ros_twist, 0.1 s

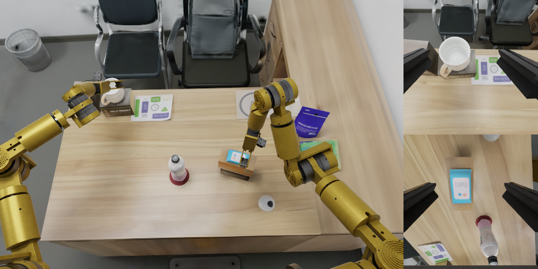R 447 -171 266, -1 1 -100, -94 33 1, 90. L 776 377 306, 66 1 -75, 0 -100 0, 90. Camera 9 -7 1324, 45 0 -89, -3 -100 -2

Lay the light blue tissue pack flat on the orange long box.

right_twist: {linear: {x: -0.056, y: -0.027, z: 0.092}, angular: {x: 0.00, y: 0.00, z: 0.00}}
right_gripper: {position: 0.091}
left_twist: {linear: {x: 0.000, y: 0.000, z: 0.000}, angular: {x: 0.00, y: 0.00, z: 0.00}}
left_gripper: {position: 0.091}
